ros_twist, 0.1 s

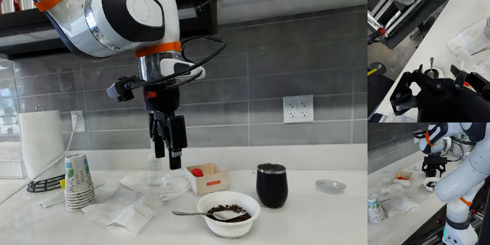R 325 -85 197, 1 1 -100, 60 80 2, 84. Camera -16 -311 322, 88 46 -10, 46 -89 -7

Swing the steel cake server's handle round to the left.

twist: {linear: {x: -0.003, y: 0.000, z: -0.001}, angular: {x: 0.00, y: 0.00, z: 0.00}}
gripper: {position: 0.084}
